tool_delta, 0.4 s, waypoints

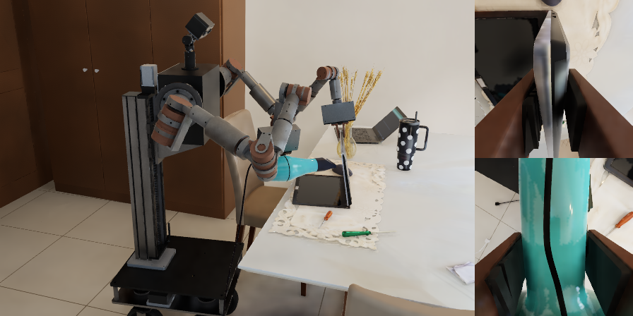R 137 616 1622, -6 98 17, 95 0 32, 39. L 471 649 2080, 14 95 -29, 96 -20 -19, 15. Base. Camera 873, 0 34 94, 100 0 0

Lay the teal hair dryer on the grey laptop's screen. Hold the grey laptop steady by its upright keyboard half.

R638564539497499516461 L500500500500500500485 B500500500
